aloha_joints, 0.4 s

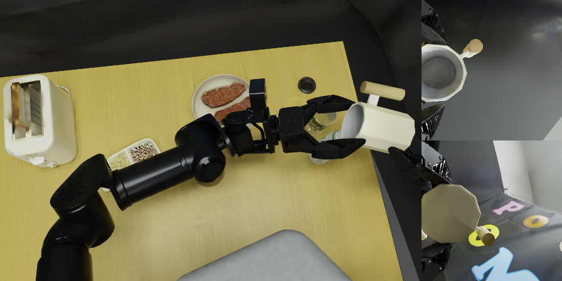R joints 25 -33 -33 -101 -73 24 82, 328 -339 378, 44 78 44, 87 -24 -43, 80. L joints -57 13 -84 -86 86 -8 -33, 348 -294 398, -11 -94 32, -87 25 43, 92. Camera 183 29 1017, 26 -4 -96, -13 -99 0
[-0.994, 0.231, -1.468, -1.496, 1.498, -0.145, -0.569, 0.99, 0.438, -0.584, -0.582, -1.771, -1.281, 0.411, 1.431, 0.87]

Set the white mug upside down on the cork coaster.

[-1.024, 0.269, -1.445, -1.525, 1.529, -0.116, -0.573, 1.00, 0.438, -0.584, -0.582, -1.771, -1.282, 0.411, 1.431, 0.42]
